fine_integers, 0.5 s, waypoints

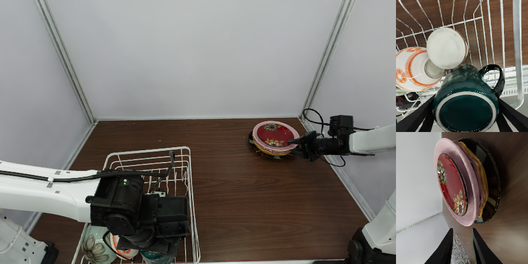R 418 -368 97, 64 52 -57, -50 -28 -82, 31. L 47 117 138, 21 -5 -98, -14 -99 2, 84. Camera -170 11 657, 77 0 -63, -1 -100 -1
41836,-36752,9685,-19439,10531,-4465,3051,4704,11688,13779,30835,-2102,3286,8367

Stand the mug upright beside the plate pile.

38953,-29896,12972,-18951,7666,-2930,3215,6376,12054,21362,29125,-2378,3854,4271
